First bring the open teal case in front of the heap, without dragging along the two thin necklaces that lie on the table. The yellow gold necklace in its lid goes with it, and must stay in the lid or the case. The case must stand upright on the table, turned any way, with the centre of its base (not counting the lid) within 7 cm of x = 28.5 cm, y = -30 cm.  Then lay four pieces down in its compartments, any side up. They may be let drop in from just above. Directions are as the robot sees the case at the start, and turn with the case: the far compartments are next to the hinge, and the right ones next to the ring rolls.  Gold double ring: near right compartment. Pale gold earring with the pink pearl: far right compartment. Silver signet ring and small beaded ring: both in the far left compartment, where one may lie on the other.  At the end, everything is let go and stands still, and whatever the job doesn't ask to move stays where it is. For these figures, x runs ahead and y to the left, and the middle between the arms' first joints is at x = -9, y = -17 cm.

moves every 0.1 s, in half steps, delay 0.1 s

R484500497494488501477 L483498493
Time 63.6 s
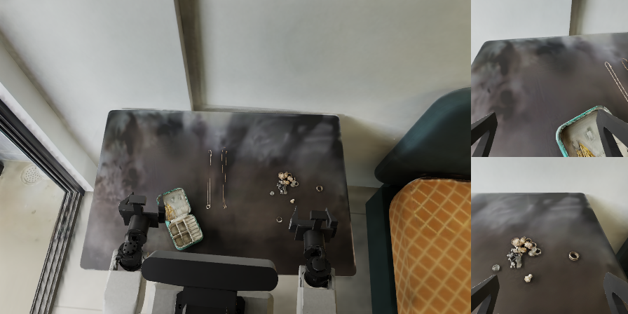C564 R567785341508534593600498492090e548778183 L439785353506534594600504492089e433778194

R465506493488476501477 L469498485
R451504492484468497487 L446496477
R443502491482466496500 L437498469
R457500494490476497500 L458502478
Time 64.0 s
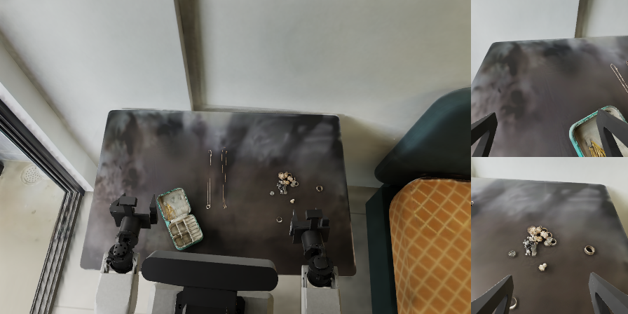C564 R560786340494543590600497507065e555777184 L432783351505534594600503493089e431777192

R459498496490476497500 L458500480
R449506493486472495500 L452498476
R455502492488476497500 L462498481
R461496495490476495500 L462500483
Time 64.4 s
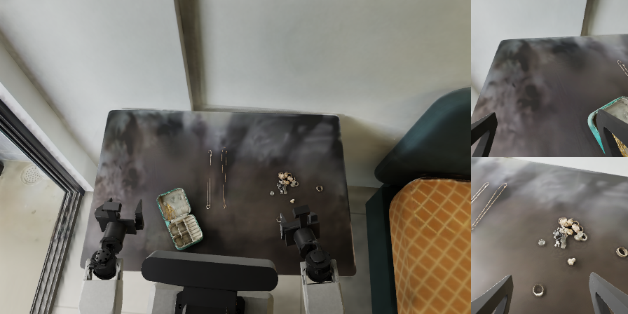C564 R550786339479551584597497526065e566777187 L422782347506534594600503493089e426774188

R449502493485470493500 L474504484
R431504490483462491500 L485504489
R441498493485464489500 L490506495
R441498493485464489500 L502504500
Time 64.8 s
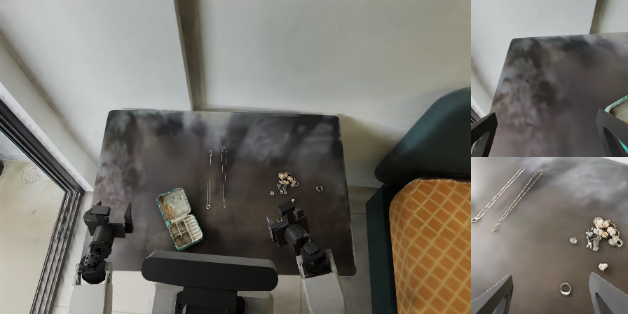C564 R539787338464560572589498546065e579777195 L416782344505534594600504493089e424772185

R439500493487464487500 L504504502
R443502495487464485500 L502504500
R446502497487464485500e650442623 L502502500
R450504498486464483500e709384680
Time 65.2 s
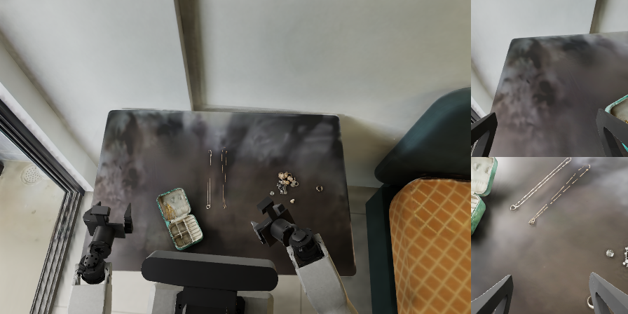C564 R525786336452568556575498566065e593775209 L416781344505534594600504493089e423772185

R445508493484458479500e706360711
R434512486482450474500e691338746
R428516484479444468500e671318778
R420520481477438462500e652298808
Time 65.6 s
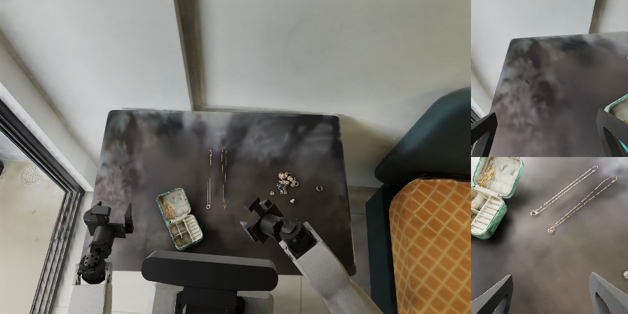C564 R516784336447570548565498576065e609768225 L417781344506534594600504492089e423772185

R416524477474430456500e631274838
R409530474473424450500e607252864
R407534472473418442500e583228890
R403538471472410436500e553206913
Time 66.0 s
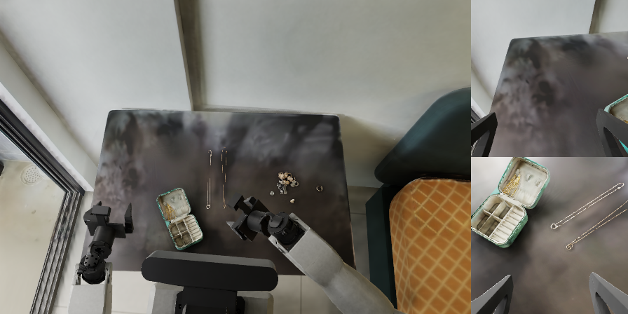C564 R506782335442571540555498584065e614763240 L417781344506534594600504492089e423772185

R399542469473404428500e523186932
R397548469475396420500e490166947
R395552469478390412500e454152956
R393562467481384405500e419144959
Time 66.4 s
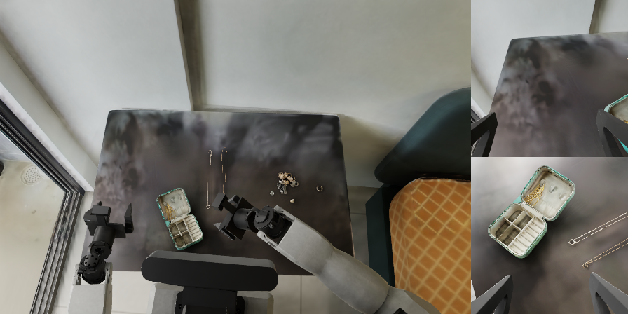C564 R495780334439573531543498590065e615759255 L417782344506534594600504492089e423772185

R389572468483376399500e383140960
R391588468488370391500e350138953
R397604469494366384500e319138946
R409622472499362380500e297146928
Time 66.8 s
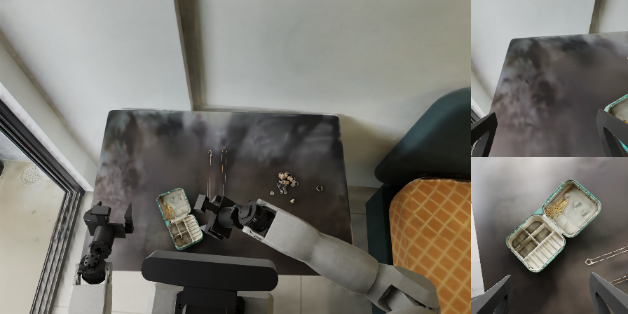C564 R484779332437575521530499595065e613754270 L417782344506534594600504492089e423772185

R432624478501370381500e306164893
R446636483505370379500e294176872
R461646489509372379500e286192846
R482642498512382383500e301216811
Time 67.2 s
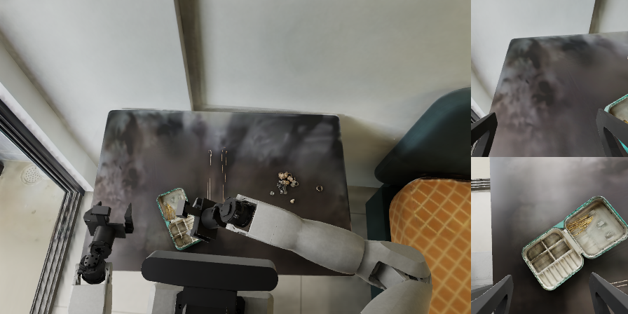C564 R473780328438578509514499599065e608747286 L417782344506534594600504492089e423772185

R496646504516386384500e300236783
R511646513520392388500e306258752
R524640522523400394500e317284719
R535630529523408402500e330312686
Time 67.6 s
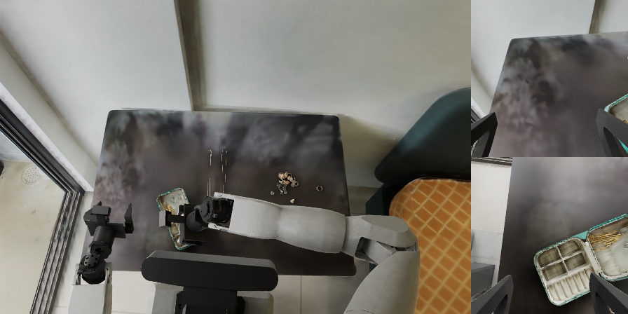C564 R465786323448585497492499600065e599737302 L417782344506534594600504492089e423772185

R541614534522422412500e351344652
R544598540521436424500e376382616
R540580541519452440500e403422579
R525556536515470461500e432464544
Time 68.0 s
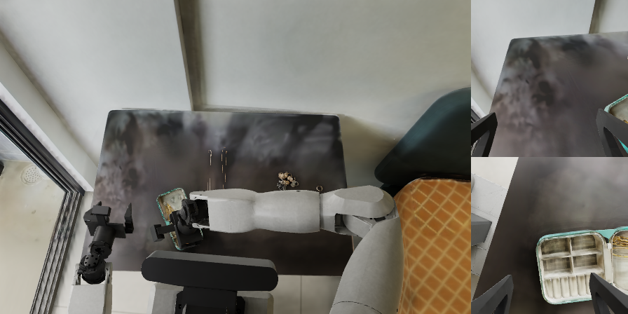C564 R467798323476597491463499593065e586725316 L417782344506534594600504492089e423772185

R504522522509488483500e467492515
R496502504
R507512491
R505512491
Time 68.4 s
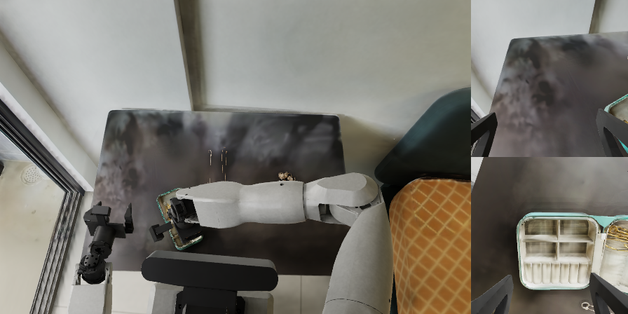C564 R468801328489599496454498589065e578720322 L417782344506534594600504492089e423772185

R503510494
R504508496
R504504498
hold
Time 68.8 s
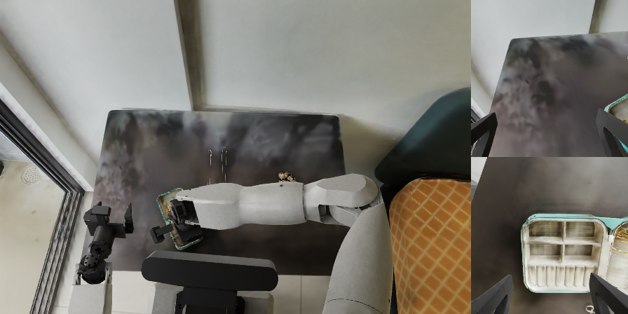C564 R468802327489599496454499589065e578721321 L417782344506534594600504492089e423772185

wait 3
R500506498
R500512496
R502516496e506540479
R502518496498502500500e508550473
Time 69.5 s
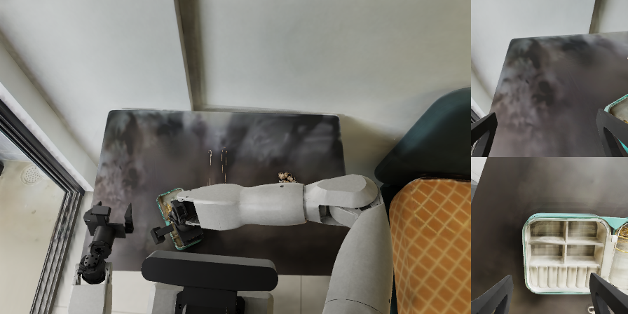C564 R469803327490599496454499589065e579722321 L417782344506534594600504492089e423772185

R501522490
R505520490
R502512496e504532482
R500512500e506540475
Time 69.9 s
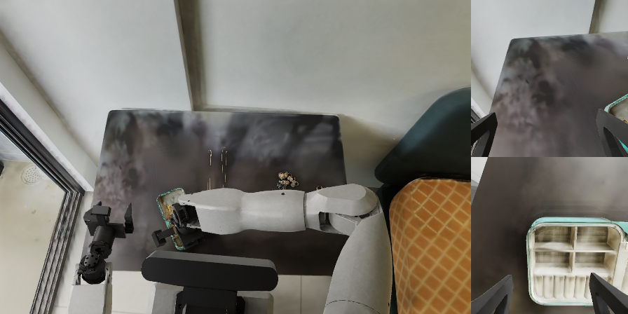C564 R469806326489599495454500589065e580729317 L417782344506534594600504492089e423772185

R500518496
R505526486
R503520492
R500508500e504536476
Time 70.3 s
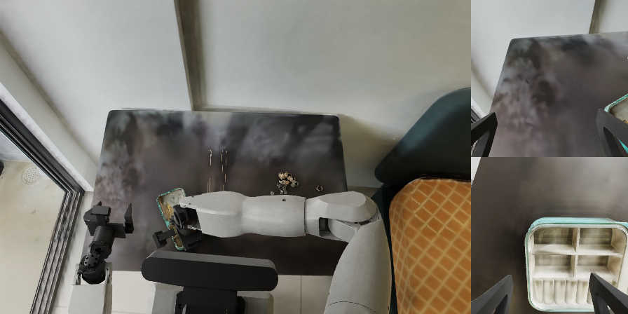C564 R469809325490599495455500589065e580734314 L417782344506534594600504492089e423772185

R500510502e503542472
R499520494
R503528488
R500516496
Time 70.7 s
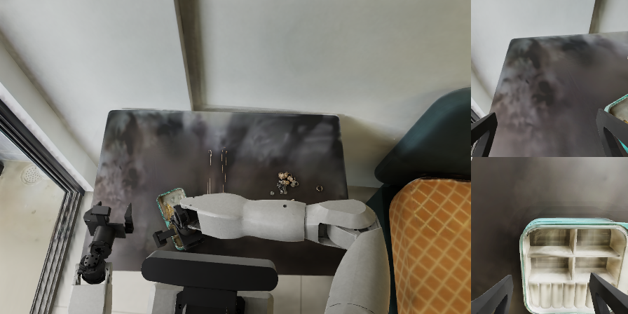C564 R469811325489599495455500589065e580740310 L417782344506534594600504492089e423772185

R498512502e500534474
R498514502e499540468
R495522492
R503526484
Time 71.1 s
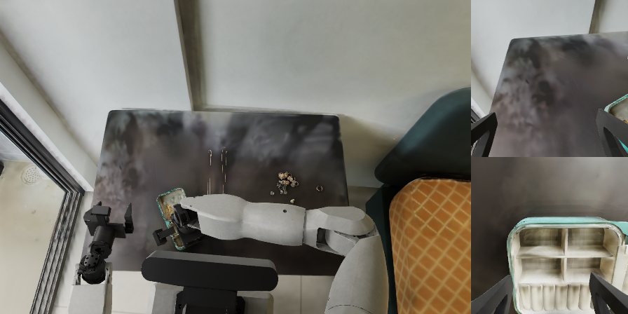C564 R468812328488599497456497590065e580744307 L417782344506534594600504492089e423772185

R500500500500500500500
R500500500500500500500
R500504498
R500506496
R501500492
R503498488498500500500
R505498484
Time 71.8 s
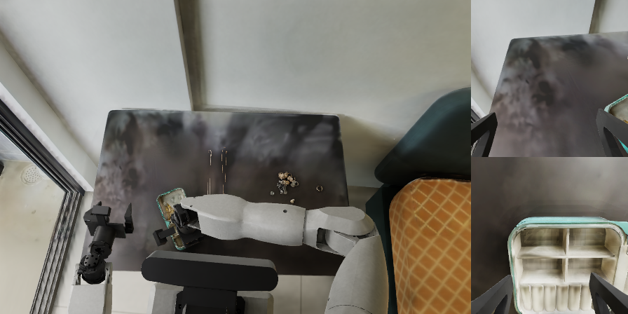C564 R469812328488599497455497589065e580744307 L417782344506534594600504492089e423772185

R503496484e502522480
R501504490e498530474
R497514490
R501522490
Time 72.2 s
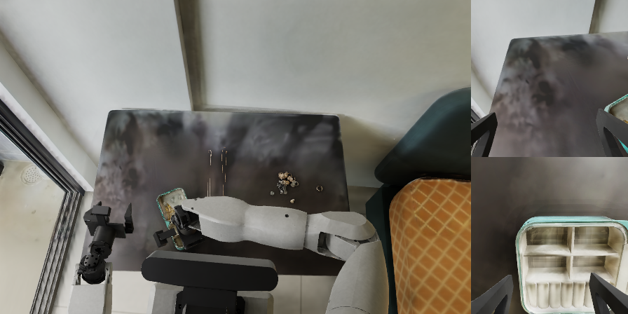C564 R469811326488599497456498590065e580747304 L417782344506534594600504492089e423772185

R500518496
R498516500e492528479
R496516500e490532475
R495514492
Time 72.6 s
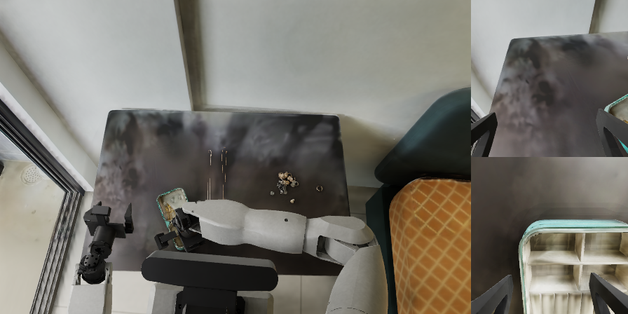C564 R469814326489599497456497590065e580750302 L417782344506534594600504492089e423772185

R499510490
hold
hold
hold
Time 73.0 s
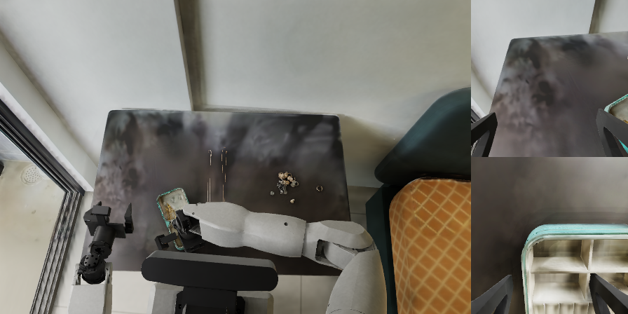C564 R469816325489599496456499590065e580752299 L417782344506534594600504492089e423772185

R498500502498500498474
R498500502498500498474
R500500500500500500485
R500502498500500500491
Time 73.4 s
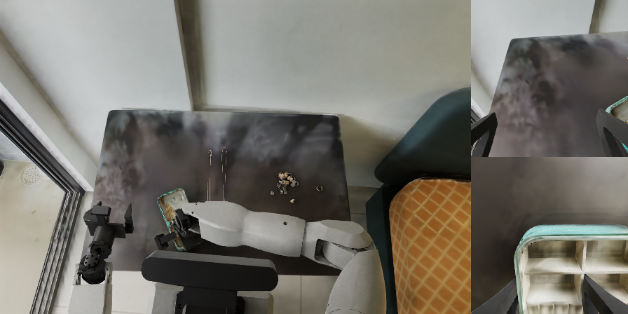C564 R469816325489599495456499590049e579752300 L417782344506534594600504492089e423772185

R500500498500500500491
R498500500500500500491
R500488498
R500476498
R500460498
R498446502e502494504
R499460510e502500500
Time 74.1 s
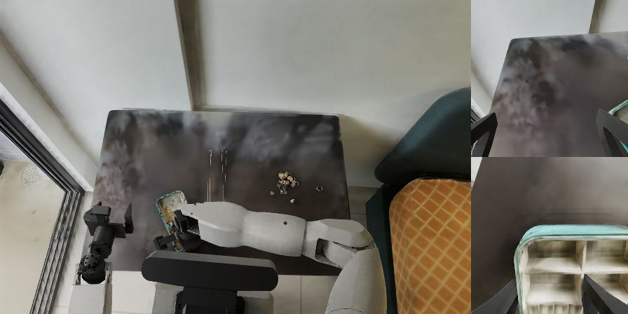C564 R469813323490599493455501589049e579751300 L417782344506534594600504492089e423772185

R499484508
hold
R502502498
hold
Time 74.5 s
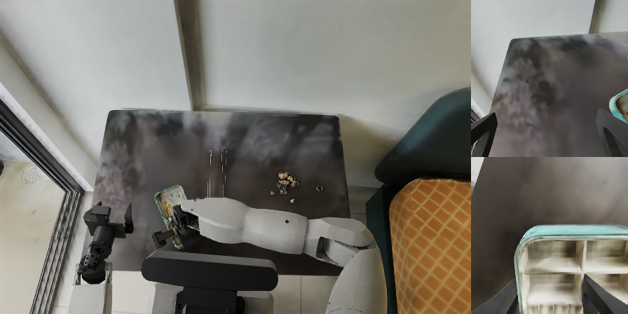C564 R469808325489599495455500589049e580751301 L417782344506534594600504492089e423772185

hold
hold
hold
R518498498
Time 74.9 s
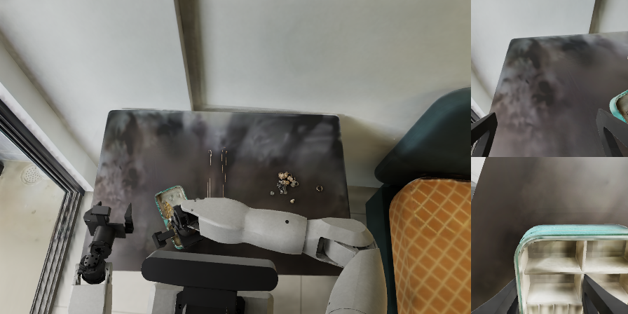C564 R469808325489599495455500589049e580751301 L417782344506534594600504492089e423772185

R534498495500496500490
R559500491
R573502489500494500490e565502462
R555502491e547508466
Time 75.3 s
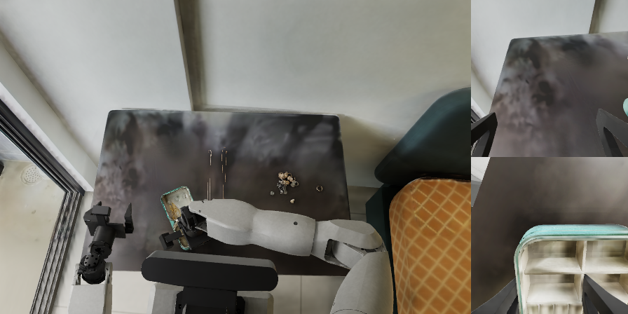C564 R476808324489599495454499589049e586750299 L417782344506534594600504492089e423772185

R555506487
R561504481498496500490
R567498482498494500490
R578502491500496498490
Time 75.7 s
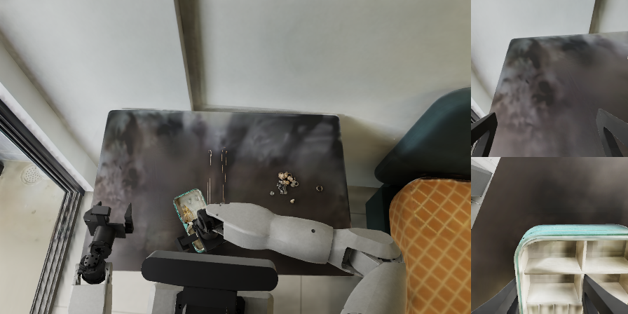C564 R487808321489599495452500588049e596750292 L417782344506534594600504492089e423772185

R578502491e564492452
R571498488500496502490e560494448
R573502485500496502490
R578506477498494498490
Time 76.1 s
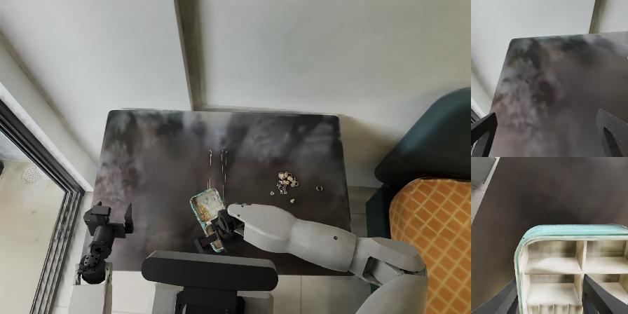C564 R502807321489599496450498587049e608747285 L417782344506534594600504492089e423772185

R575502481
R573500485498496500490
R573500487
R573500487500496500490e551478447
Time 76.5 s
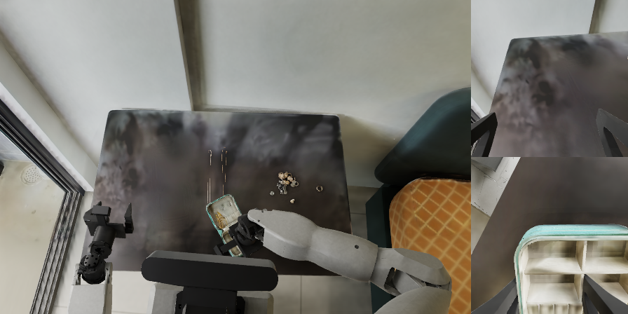C564 R516808318490599494447500585049e619743276 L417782344506534594600504492089e423772185

R565508488e544482452
R553516483498496500490
R543520482
R531512489498496500490
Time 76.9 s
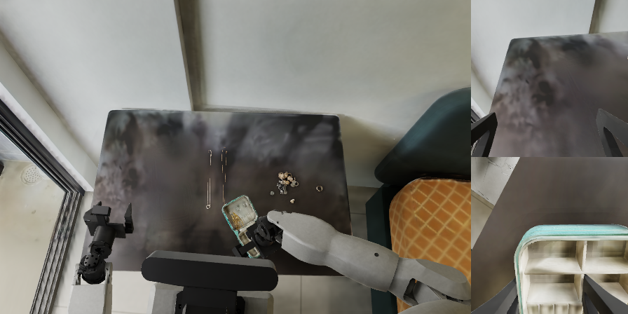C564 R528809317491599495446500584049e627739269 L417782344506534594600504492089e423772185

R518514494
R506518495500496502490
R500520498
R502518498
